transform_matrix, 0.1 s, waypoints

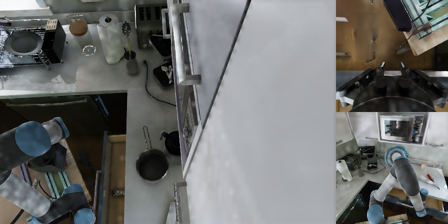R 274 -360 -77, -21 0 -98, 0 100 0, 45. Camera 686 -410 1238, 3 45 -89, 100 -7 0
matrix: -0.977 0.003 -0.212 0.274 0.003 1.000 0.000 -0.360 0.212 -0.001 -0.977 -0.077; gripper: 0.045

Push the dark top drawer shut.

matrix: -1.000 0.013 0.008 0.340 0.013 1.000 -0.007 -0.363 -0.008 -0.007 -1.000 -0.086
